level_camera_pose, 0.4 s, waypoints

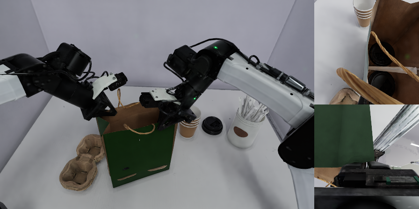R 23 415 383, -57 78 -26, 38 -3 -92, 3. L -121 407 430, 59 76 28, 46 -2 -89, 3. Camera 676, 2 66 75, 100 -3 0
R506604346443578474538497408003 L470602357559576528546498411003

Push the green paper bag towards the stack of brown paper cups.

R513601345442577475539500408001 L476601360563572529546496411001
